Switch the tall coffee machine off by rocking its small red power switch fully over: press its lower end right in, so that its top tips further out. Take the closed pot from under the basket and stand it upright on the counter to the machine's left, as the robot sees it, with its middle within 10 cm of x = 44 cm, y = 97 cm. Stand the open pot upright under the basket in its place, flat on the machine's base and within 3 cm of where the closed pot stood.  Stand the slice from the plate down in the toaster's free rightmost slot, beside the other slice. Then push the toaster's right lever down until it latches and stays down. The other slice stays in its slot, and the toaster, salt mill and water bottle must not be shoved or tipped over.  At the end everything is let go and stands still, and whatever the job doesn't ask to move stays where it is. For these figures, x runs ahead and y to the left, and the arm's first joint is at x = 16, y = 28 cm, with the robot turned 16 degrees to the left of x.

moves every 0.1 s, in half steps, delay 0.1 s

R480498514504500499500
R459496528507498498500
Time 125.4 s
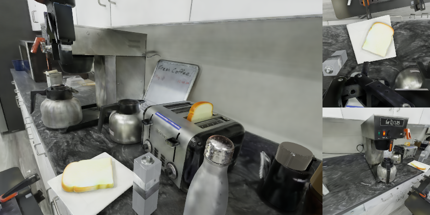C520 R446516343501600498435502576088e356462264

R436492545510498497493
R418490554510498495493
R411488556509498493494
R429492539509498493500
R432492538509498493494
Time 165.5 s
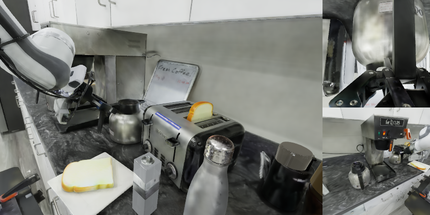C520 R459565401564559549439500579027e392445298

R500500500501502498474
R502500501501502498474
R502500501501502498474
hold
hold
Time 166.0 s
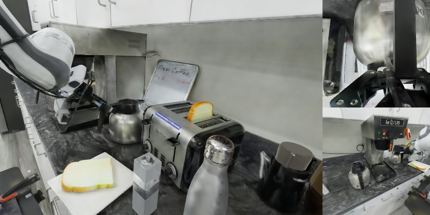C520 R459565401564559549439500579026e392445298

hold
hold
R500486500
R500472500
R499456502
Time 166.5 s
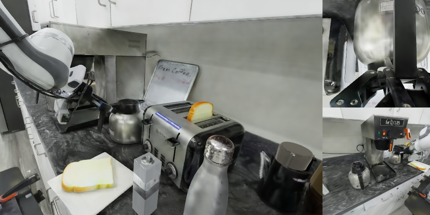C520 R459565401565559549440500580026e391445297

R499442502
R499430502
R499422502
R502426507503494497490
R502432511506494496490
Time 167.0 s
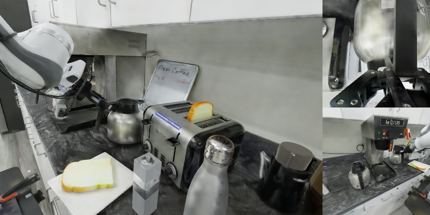C520 R458562400565561545442501581025e390445294

R504442514506492496490
R504450514506494496490
R504452514506494496490
R503452516506494496490
R504456514506494496490
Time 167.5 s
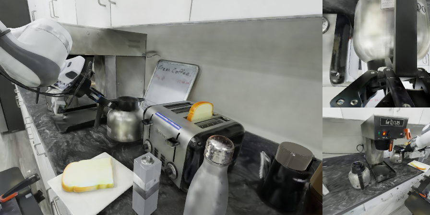C520 R458559400564561546441501581025e388445291

R504464512505496498490
R505478510
R504494508
R501504504
R501510503
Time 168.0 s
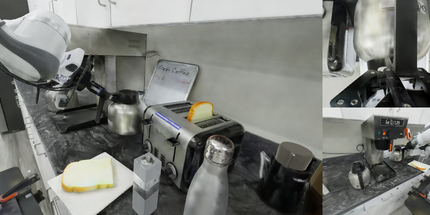C520 R459552401565558549440500580025e386446288

R499510502
R501510503
R501510503
R501508503
R501504503
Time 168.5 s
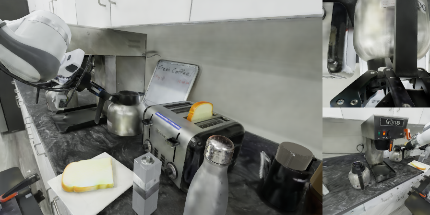C520 R459553401564559549439500580025e386446289

R501500504
R501498503
R501496503
hold
hold
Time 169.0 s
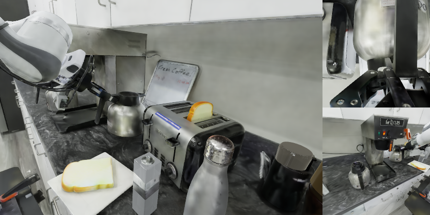C520 R459554401564559549439500580025e386446289

hold
hold
R484498499500502500490
R469496498500506500490
R441494494501510498490
R420488487501514496490
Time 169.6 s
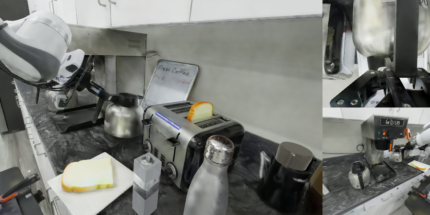C520 R457554403564560549440499580025e386446289

R436488478500512494490
R433482473498512493490
R431480467499514491490
R443482468497514490490
R432484470497510490490
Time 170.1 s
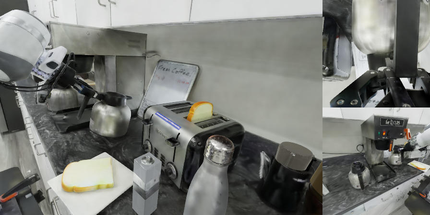C520 R442553404566560546445497583025e380447285

R428484471496510492490
R437486469496508492490
R430486471496506492490
R427486472496504492490
R433488474496502492490
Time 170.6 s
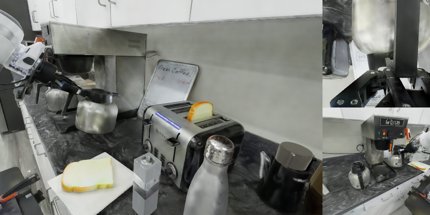C520 R427551404568559544447497585025e378449278

R429488478496498492490
R426490481494496492490
R431492480494496492490
R427494485494490492490
R425494491494486492490
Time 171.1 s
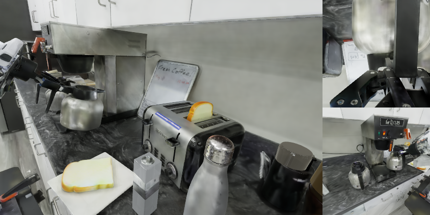C520 R410549405567557548444496583025e378450274

R430494495494484492490
R429494498494484492490
R425494503494482492490
R432494506496484492490
R432500512496484494490
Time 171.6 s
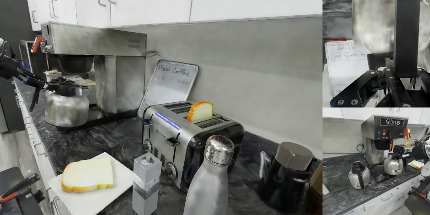C520 R394548407561556557433497574025e379451272

R430508518496484494490e510488533
R442516522495488496490
R452522528495492496490
R476534532496498494490
R492542535496502494490
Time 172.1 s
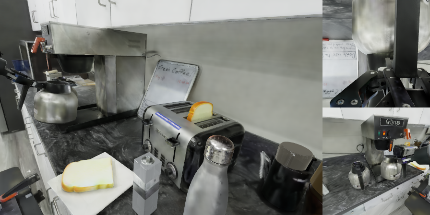C520 R380549411554555563425497567025e380449277

R507538528496506492490
R516538520496508492490
R518536515498508493490
R518532510498506493490
R518532504498506493490
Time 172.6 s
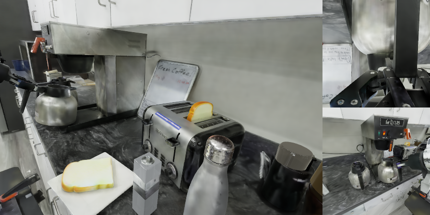C520 R378555416554555563425497566025e379447288

R520536498496506494490
R519542494496506494490
R520546490495506496490
R521550488493506495490
R522550486492506497490
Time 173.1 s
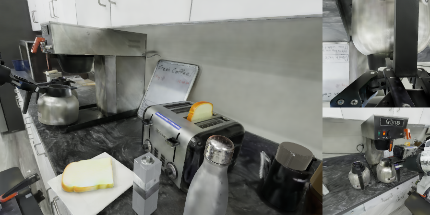C520 R377556418555553565425497566025e378446292

R522548484491506497490
R523544483490508499490
R523542483490508499490
R524542481490508499490
R524540481491506497490
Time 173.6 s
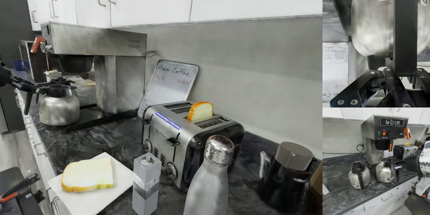C520 R377557419555552565425497566025e378446294

R524538481491506497490
R523534483492506497490
R520528484494506498490
R513518488496504499490
R508514488
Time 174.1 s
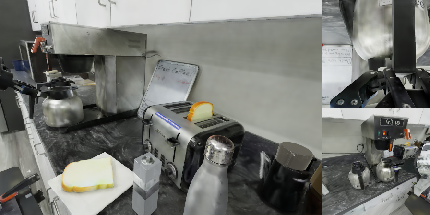C520 R379560418557553563427499568025e378446297

R508514488
R508514488
R508514488496502501527
R508514488496502501527
R508514488496502501527
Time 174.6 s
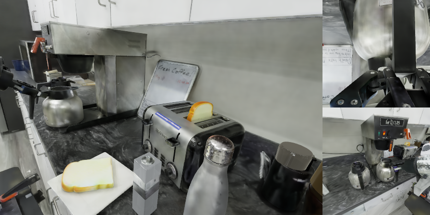C520 R379560418557553563427499568025e378446297

R503506492498500499519
R494496498500500500509
R493490502
R493488502
R492488504
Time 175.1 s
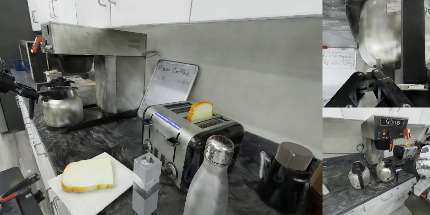C520 R381563416558555560428501569052e378446298

R492488504
R493490502
R496492501
R498494499
R488480485
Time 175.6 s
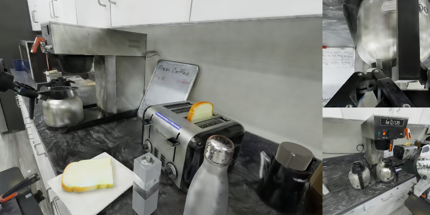C520 R380562416558554561427500569052e378446297

R476466471
R460446452
R451432439
R462438432498498499500
R478446431496498501500
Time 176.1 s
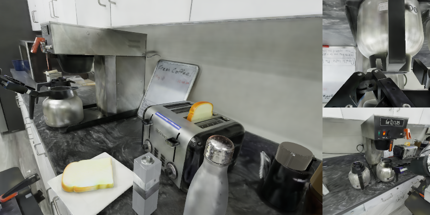C520 R373556411558556560428500569052e379447288

R509456425485502507500
R533462418474506514500
R539470431476506515500
R543470432474504519500
R542478434474504519500
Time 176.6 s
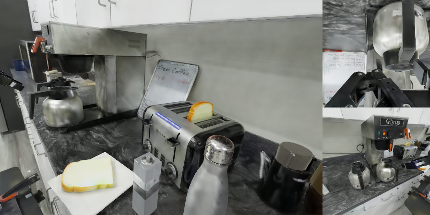C520 R372548398556566551430504572052e386451270

R541482438474504519500
R530488455482502515500
R526490462485502514500
R524494466487502512500
R525496471488502511500e548518478
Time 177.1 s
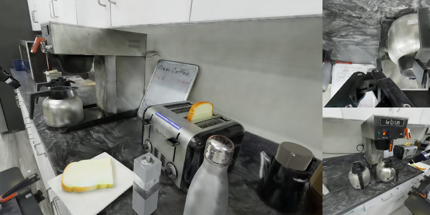C520 R377544388549577540432506573052e396456260

R524496474489502509500e546516484
R521498477490500509500
R518498479490500509500
R517498481491502507500
R517498481491502507500
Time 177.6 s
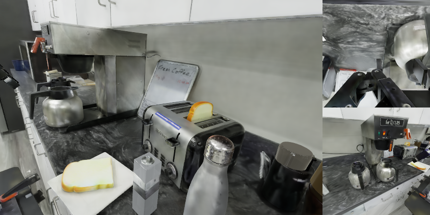C520 R380543384545582534432507573052e402459257

R516498484494502506500
R514500490494502504500
R511502493
R510504497
R507504498
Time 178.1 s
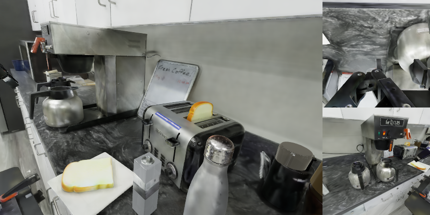C520 R381542382543585531433507574052e405460255

R507504498
R509504499
R507502498
R506502500
hold
hold
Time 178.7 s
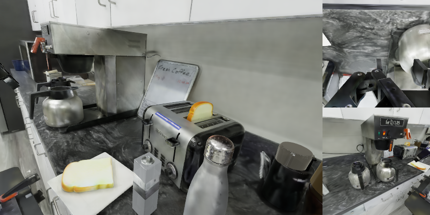C520 R382543382543585530433508574052e405460255

R509500503e501502498
R530504504496500501500e496500499
R564508505486502504500e489498500
R606514505479506505500e480494504
R644522499471508509500e471490505
R675528489468510514500e463488508
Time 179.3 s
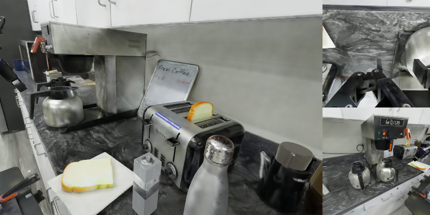C520 R391545381540589522433511574052e405460255

R693538470464510517500e460486511
R702546448465510522500e459484515
R703550427467510527500e458482517
R695554407471508530500e460484518
R684554390477508530500e462484518
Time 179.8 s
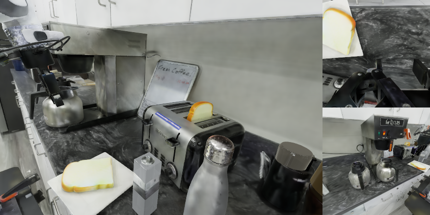C520 R424553371525597500435517574052e399460254

R664552381483508530500e464486517
R639548379487508525500e467486516
R613542387492508523500e471488517
R588534406495506515500e475488517
R563522433495506509500e483488517
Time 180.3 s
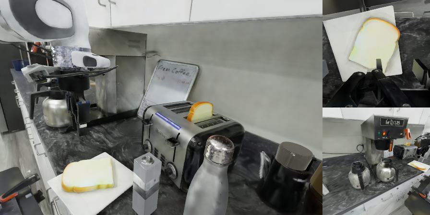C520 R447563351504600491434509575052e394460254

R545510463496504501500e492486518
R534502482495502496500
R530498492496502494500
R530498493496504494500
R530496493496504494500
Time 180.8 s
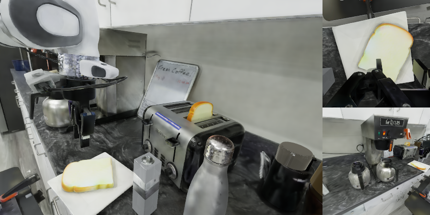C520 R452566343498600491434505575052e392460254

R529496495496504494500
R525496494498504495500
R518498496
R509500499
hold
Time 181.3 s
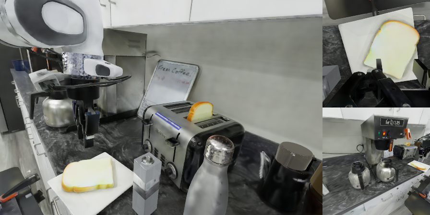C520 R455566342499599489435508576052e392458256

R499502504
R499500504
R499500504
R497500503
R496502501
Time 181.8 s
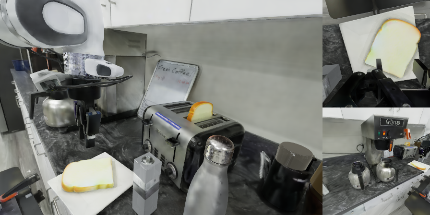C520 R456565342500599489436508576052e392458256

R496502501
R496502501
R496502501
hold
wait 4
R507508486492494497488
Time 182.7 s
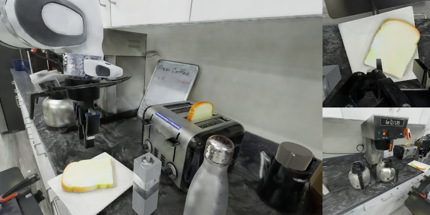C520 R456566343500599489436508576052e392458256

R514520473486490497488
R523536453476484496469
R530552438468478495479
R529548442471480498481
R531556441469480498475
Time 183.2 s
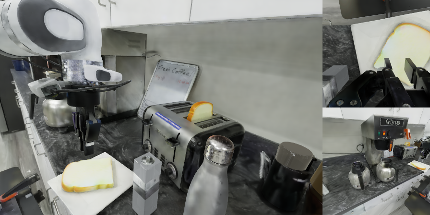C520 R458570337506598479432519570023e393456259

R536562440470478496484
R529550453477482498486
R524556462483486500493
R522560467489490500500
R518566472491494501500
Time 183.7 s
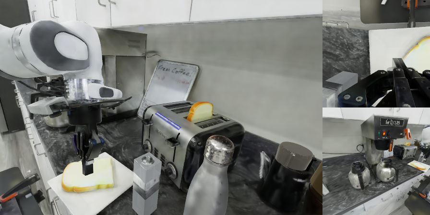C520 R462579329512594467426530560001e395451269

R515568476493496502500
R510562482495498502500e542480574
R511558487e542484574
R510540491
R510524495
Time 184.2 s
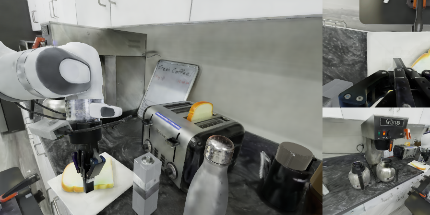C520 R463589326512593466424531558000e399448278

R507510505
R506504513
R502500524
R500500532
R495500539
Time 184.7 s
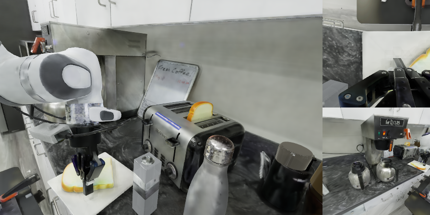C520 R462592327512593466424531557000e402448282

R494500542
R493500544
R492500546
R492500546
R492500546
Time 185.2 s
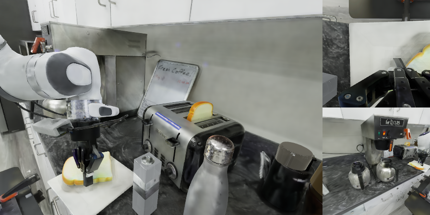C520 R459592334513593466424531557000e403447286

R496500535
R503500522
R506478513
R506454508496502499500
R501434509490498492517
